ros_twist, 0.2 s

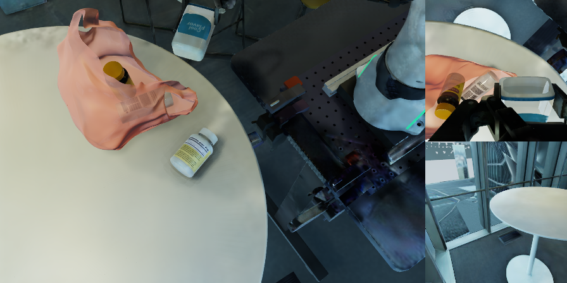R 278 -291 185, 22 18 -96, -60 80 1, 58. Camera 541 146 806, -21 -32 -93, -83 55 0

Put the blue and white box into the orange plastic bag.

twist: {linear: {x: 0.009, y: -0.006, z: -0.011}, angular: {x: -0.06, y: 0.02, z: 0.00}}
gripper: {position: 0.018}
